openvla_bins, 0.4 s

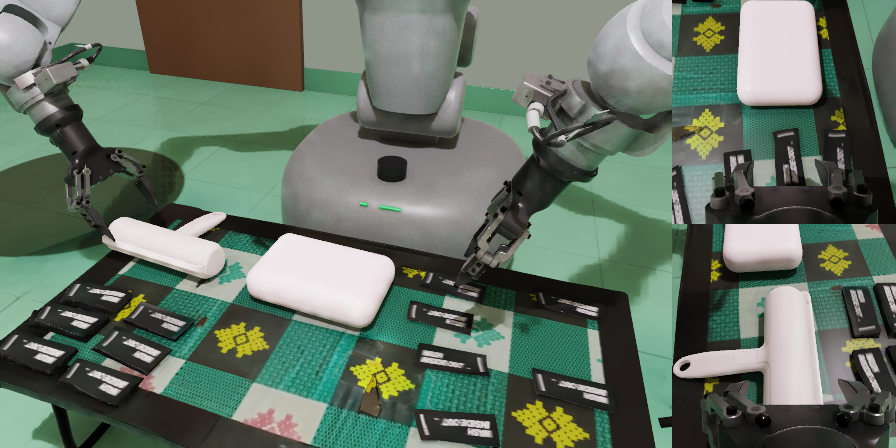R -310 -2 784, 51 82 24, -43 49 -76, 92. L 160 52 626, -39 67 63, 39 -50 77, 64. Camera 490, 0 -84 -55

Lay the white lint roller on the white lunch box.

130 147 140 127 127 127 136 128 128 128 128 128 128 170
